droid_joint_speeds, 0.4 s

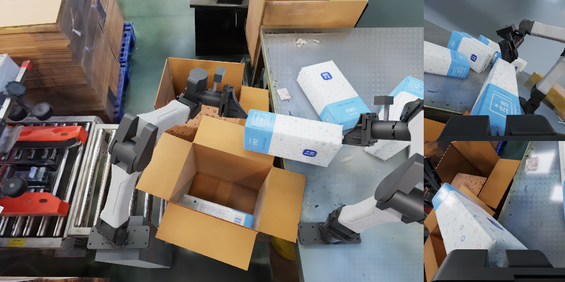R joints -34 89 75 -76 -52 -48, 259 -391 494, 44 65 -62, 38 -76 -53, 0. L joints -32 131 97 26 70 -22, 365 -77 492, -22 -97 -5, -85 17 50, 0. Camera -122 46 1212, 48 -1 -88, -2 -100 0

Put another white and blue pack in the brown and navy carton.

[0.34, 0.13, 0.02, 0.18, -0.24, -0.06, 1.00, 0.23, -0.10, -0.16, -0.08, 0.16, -0.06, 1.00]
